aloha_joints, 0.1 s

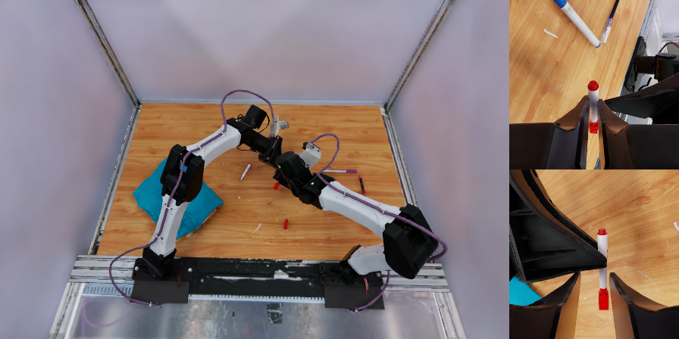R joints 44 79 50 -15 28 60, 305 -84 131, 78 11 -62, -26 -84 -47, 30. L joints -33 131 109 -39 55 -11, 333 -85 119, -22 -84 -50, -50 -35 80, 8. Camera -178 -12 970, 51 3 -86, 3 -100 -1
[-0.583, 2.280, 1.902, -0.676, 0.959, -0.191, 0.10, 0.768, 1.377, 0.881, -0.267, 0.497, 1.055, 0.35]

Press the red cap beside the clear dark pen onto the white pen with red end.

[-0.589, 2.281, 1.907, -0.640, 0.966, -0.195, 0.00, 0.826, 1.330, 0.856, -0.393, 0.480, 1.106, 0.36]
